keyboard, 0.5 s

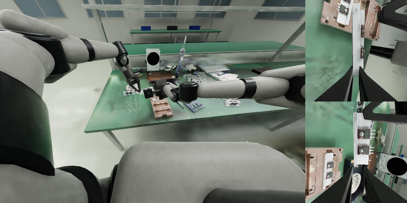R 13 327 420, -47 58 67, -24 -81 54, 18. L -86 339 426, 47 79 -39, 36 -57 -74, 9. Base. Camera 475, 0 72 70, 100 0 0

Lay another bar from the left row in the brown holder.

R> f1 w1 z2 L> d3 r4 w1 l1 x9
